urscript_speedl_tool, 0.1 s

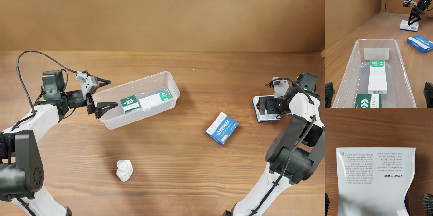R 433 853 460, -4 91 42, 100 1 6, 92. L -168 729 441, 91 23 35, 36 -2 -93, 92. Camera 903, 1 88 47, 100 -1 0

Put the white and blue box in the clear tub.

speedl(in_tool([-0.010, 0.002, 0.017, 0.02, -0.03, 0.02]), a=5) # right
rq_move(0) # right
speedl(in_tool([0.000, 0.000, 0.000, 0.00, 0.00, 0.00]), a=5) # left
rq_move(1) # left
